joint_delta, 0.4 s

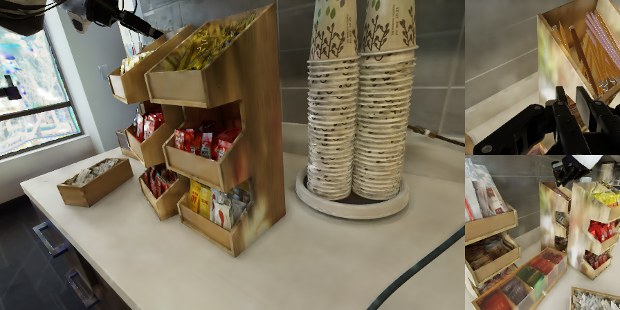R joints 9 -9 13 -117 -60 128 -92, 632 105 387, 70 -47 -54, -56 -83 1, 18. Camera 205 -518 329, 66 64 -38, 66 -75 -12

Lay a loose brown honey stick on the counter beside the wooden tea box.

R466512432512537620372499
